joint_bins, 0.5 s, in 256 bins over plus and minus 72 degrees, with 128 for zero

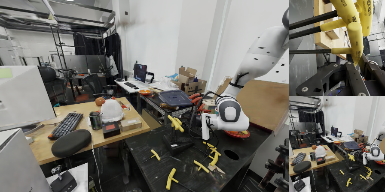R joints -32 56 14 -118 134 117 -77, 642 -34 171, 90 37 -23, 31 -20 93, 17. Camera 329 530 569, 71 -61 -36, -65 -76 1

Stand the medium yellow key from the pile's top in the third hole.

128 132 127 126 129 117 115 1
